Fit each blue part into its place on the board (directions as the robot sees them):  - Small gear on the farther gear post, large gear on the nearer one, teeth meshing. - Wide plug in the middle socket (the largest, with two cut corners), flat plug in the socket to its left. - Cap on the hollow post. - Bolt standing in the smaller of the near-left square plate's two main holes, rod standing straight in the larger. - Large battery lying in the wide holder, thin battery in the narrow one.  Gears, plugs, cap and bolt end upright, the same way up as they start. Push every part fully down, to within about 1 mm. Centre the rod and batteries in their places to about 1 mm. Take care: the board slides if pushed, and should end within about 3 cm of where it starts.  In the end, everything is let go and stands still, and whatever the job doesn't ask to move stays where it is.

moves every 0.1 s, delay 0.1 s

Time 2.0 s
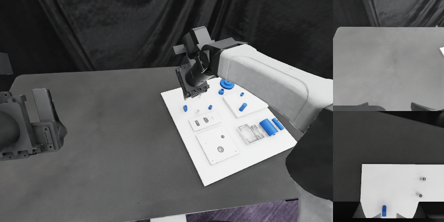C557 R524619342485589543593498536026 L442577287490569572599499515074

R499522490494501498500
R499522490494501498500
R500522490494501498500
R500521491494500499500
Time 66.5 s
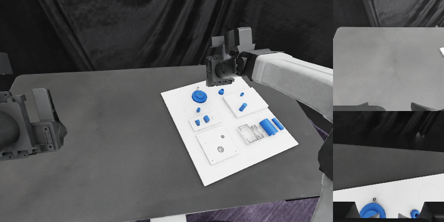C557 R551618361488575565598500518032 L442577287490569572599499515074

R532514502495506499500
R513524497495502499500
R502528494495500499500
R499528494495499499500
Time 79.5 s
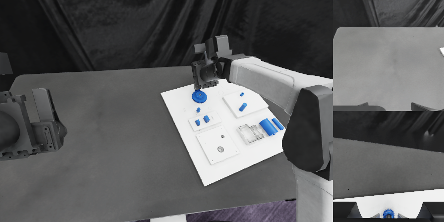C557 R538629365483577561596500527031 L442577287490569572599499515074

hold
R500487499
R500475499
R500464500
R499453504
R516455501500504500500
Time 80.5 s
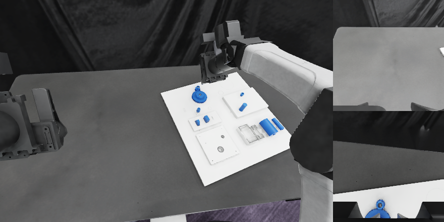C557 R544620363486581557597500523030 L442577287490569572599499515074

R591489482489518499500
R576495481489515499500
R561498482490512499500
R534503489495506499500
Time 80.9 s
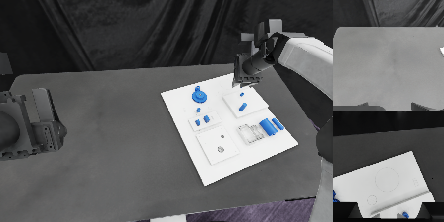C557 R576620358500588548600500500030 L442577287490569572599499515074

R516510496498502499500
R504513499
R500513501
R500507506
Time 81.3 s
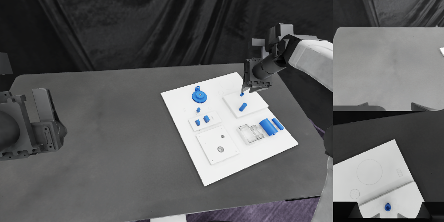C557 R583623354502591542600500495030 L442577287490569572599499515074

R499502510504499500500
R500501510504499500500
R500501510504499500500
R500501509504499499500
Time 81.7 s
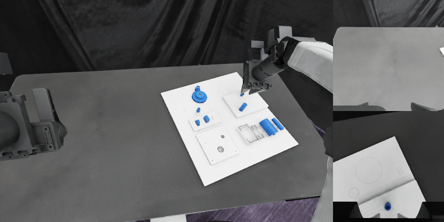C557 R583624353502591542600500495030 L442577287490569572599499515074

R500501509504499499500
R500501508503499499500
R500500505
R499501503
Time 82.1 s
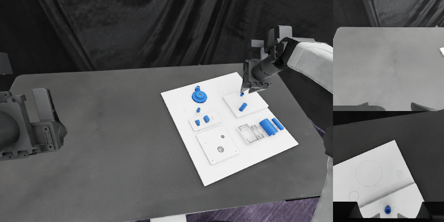C557 R583624355502590544600500495030 L442577287490569572599499515074

R499501502
hold
R499502500
R499502500
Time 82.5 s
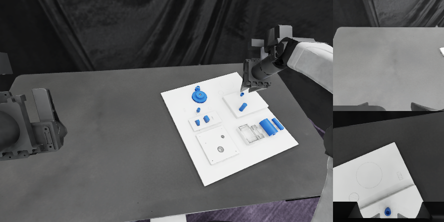C557 R583623356502589545600500495030 L442577287490569572599499515074

R499502500
R499502500
hold
hold
hold
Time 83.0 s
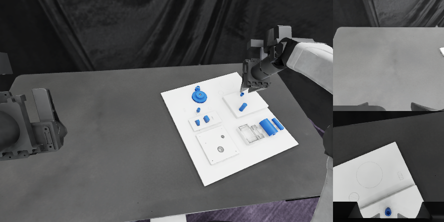C557 R583624356502589545600500496030 L442577287490569572599499515074

hold
R500504500
R499510501
R499514501
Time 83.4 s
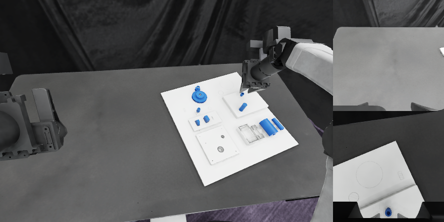C557 R583624356502589545600500496030 L442577287490569572599499515074

R499517500
R499516497
R500513497
R500509497
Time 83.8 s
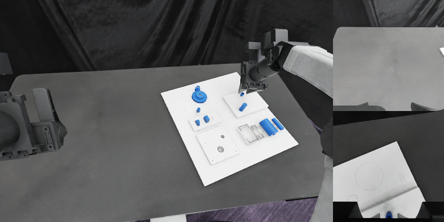C557 R583627357502589545600500496030 L442577287490569572599499515074

R500507498
R500507497
R500507497
R500506496
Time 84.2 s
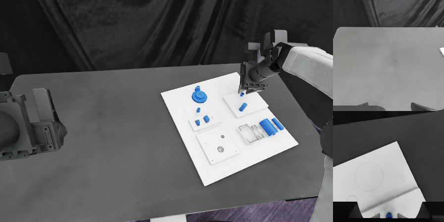C557 R583627357502589546600500496030 L442577287490569572599499515074

R500504497
hold
hold
R500498501
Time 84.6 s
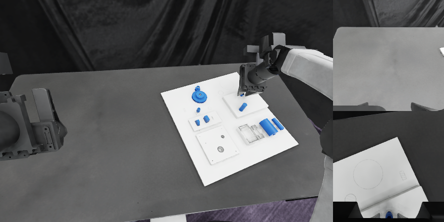C557 R583629356502590545600500496030 L442577287490569572599499515074

hold
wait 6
R500499500500500500470
R500499500500500500470
R500499500500500500483
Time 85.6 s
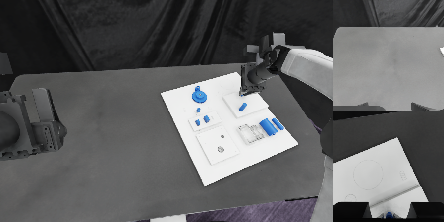C557 R583629356502589545600500496013 L442577287490569572599499515074

R501499500500500500490
R501499500500500500490
R501499500500500500490
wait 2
R501489500
R501479500
R501475500
R501473500
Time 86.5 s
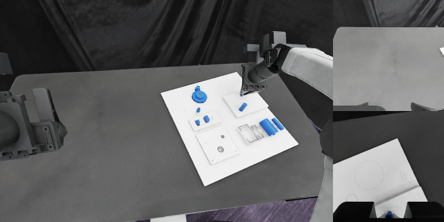C557 R583627356502589545600500496010 L442577287490569572599499515074

R500472499
R500469496
R499465492
R498463488497499500490
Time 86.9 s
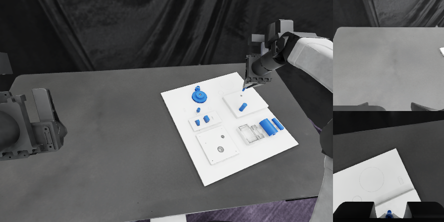C557 R583620358502588547600500496010 L442577287490569572599499515074

R490468472496497498490
R480474456495494495490
R469482437494491492490
R463483431497489490490
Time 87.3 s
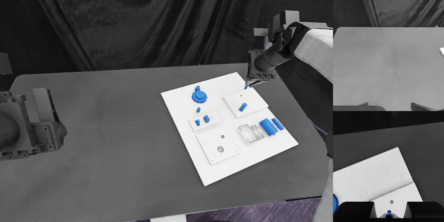C557 R581613355502589546600499497010 L442577287490569572599499515074

R464484433500488489490
R467486442503488488490
R470487448505489488490
R471489449506490488490
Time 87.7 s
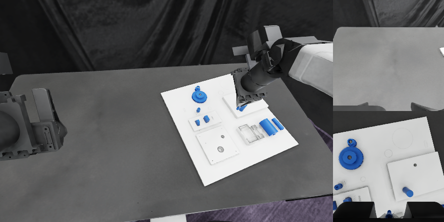C557 R564612328505592538598489515010 L442577287490569572599499515074

R475499454506492490490
R479507461506494491490
R489518478505498495490
R496524492505501497490
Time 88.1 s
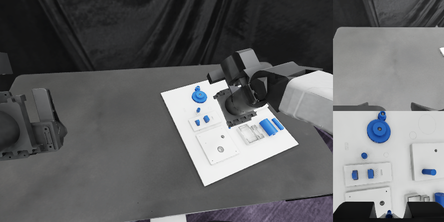C557 R555613312509592539594479528010 L442577287490569572599499515074

R501522503507503500490
R501519508507504501490
R501514509507504501490
R500510509506503501490
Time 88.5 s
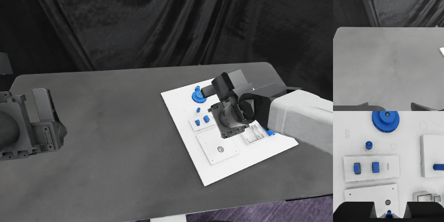C557 R554622308511591539592476530010 L442577287490569572599499515074

R501508507504503500490
R502506504502503500490
R503505502501503500490
R503504501
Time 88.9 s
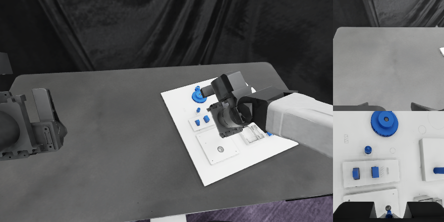C557 R553623310511590542593476528010 L442577287490569572599499515074

R503504501
R503504501
R503504500
R502503499
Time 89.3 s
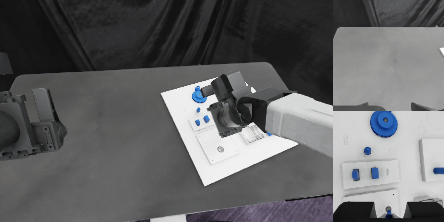C557 R553624310511590543593476527010 L442577287490569572599499515074

R501502499
hold
hold
hold
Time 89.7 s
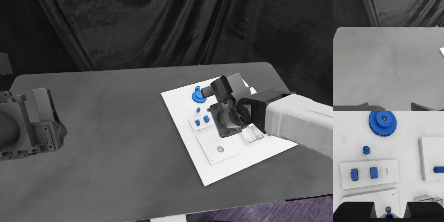C557 R553624310511590543594476526010 L442577287490569572599499515074

hold
R501503499
R502506499498500498490
R502507499
R501507500
R500503501
R499502501
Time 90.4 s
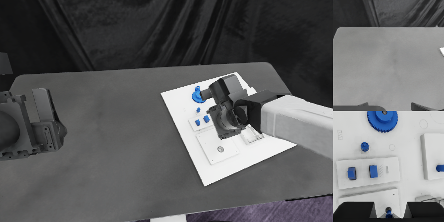C557 R554627310513590541593475526010 L442577287490569572599499515074

R500502501
hold
hold
hold
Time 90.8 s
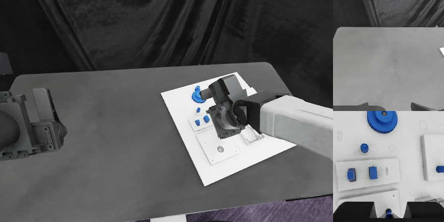C557 R554627310513590542593474526010 L442577287490569572599499515074

hold
R495501496497498503490
R491502494496497505490
R491502494496497505490
R491501494496497505490
R496502497497498502490
R500502499498499500490
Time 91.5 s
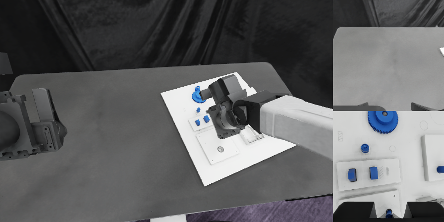C557 R554627310513590542593475526010 L442577287490569572599499515074

R500502498
R499501498
R499501498
R499500498
R499500498
R499500498
R499500498
R499500498
R499500498
R499500498
R499500498
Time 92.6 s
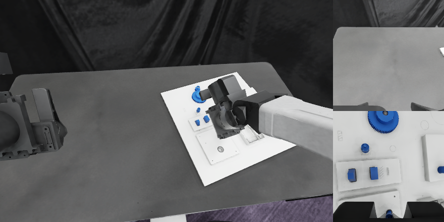C557 R554628310513590541593475526010 L442577287490569572599499515074

R499500498
R499500498
R500501498500500505490
R501502498502500511490
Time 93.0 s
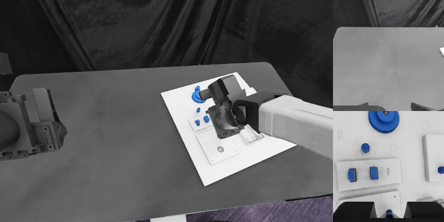C557 R554628310512590541593475527010 L442577287490569572599499515074

R501503498503500515490
R501504498505500518490
R501505498505499518490
R501505499505499517490
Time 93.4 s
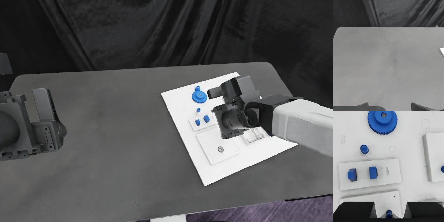C557 R554628310500590543596488525010 L442577287490569572599499515074

R500504499504499512490
R499501500504499507490
R499500499504499503490
R499500499504499501490
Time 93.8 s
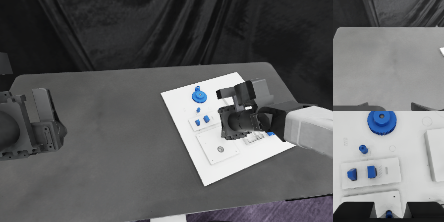C557 R555629310489589544597499525010 L442577287490569572599499515074

R499500500503499501490
R499500500503499501490
hold
hold
